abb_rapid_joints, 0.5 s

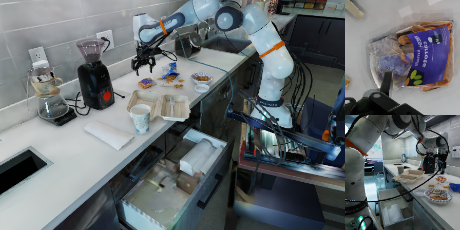R joints 3 39 -6 -77 4 117 37, 737 -21 84, 1 -1 -100, 65 76 0, 85. Camera 173 1139 630, 26 -79 -56, -95 -31 0
MoveAbsJ [3.1,39.3,-6.4,-76.6,3.6,116.9,36.6], vmax, fine, tool0;
g_MoveTo 84.8;

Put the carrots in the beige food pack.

MoveAbsJ [3.1,42.0,-6.5,-72.0,5.0,113.5,36.5], vmax, fine, tool0;
g_MoveTo 84.2;
